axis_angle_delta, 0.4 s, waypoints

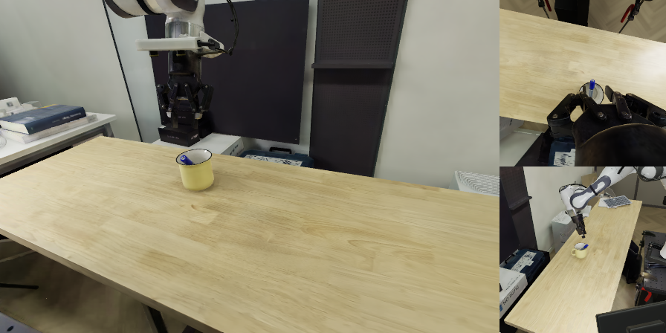R 596 30 184, -37 -2 -93, -10 99 2, 51. Camera 87 -340 391, 81 33 -48, 34 -94 -7

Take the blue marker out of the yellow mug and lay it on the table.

position: 1.2 0.1 -1.3; rotation: -0.91 0.13 -0.41 1.4; gripper: 5.2
